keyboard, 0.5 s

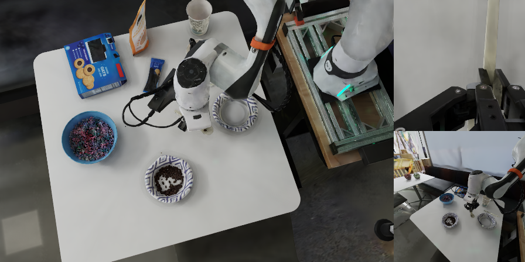R -13 1058 357, 0 100 0, 54 0 84, 11. Camera 1126, 0 96 29, 100 0 0

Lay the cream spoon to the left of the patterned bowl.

> d6 r17 s2 e9 x11
